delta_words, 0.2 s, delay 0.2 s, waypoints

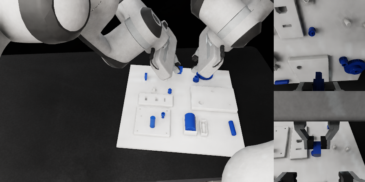R 188 568 687, -49 87 10, 18 -1 98, 46. L 131 592 696, 62 78 -11, 18 0 98, 11. Camera 710, 0 71 70, 100 0 0

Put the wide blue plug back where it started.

R tipaway 0 open 1 L right 4 up 2 near 4 tipaway 0 close 11
